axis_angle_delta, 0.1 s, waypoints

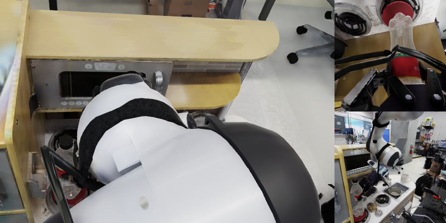R 603 239 175, 18 71 -68, -97 25 0, 54. Camera 155 205 949, 61 -23 -76, -14 -97 18

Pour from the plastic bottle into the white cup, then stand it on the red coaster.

position: 0.5 -0.1 -1.6; rotation: 0.53 0.47 -0.71 0.5; gripper: 1.4
